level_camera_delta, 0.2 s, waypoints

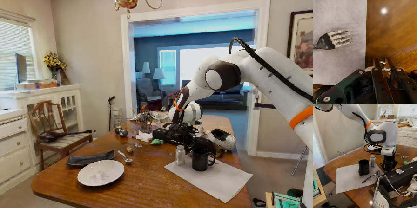R 190 496 1024, 4 100 5, -66 -1 76, 14. Camera 519, 0 19 98, 100 1 0

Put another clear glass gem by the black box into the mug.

R508455466498500500486
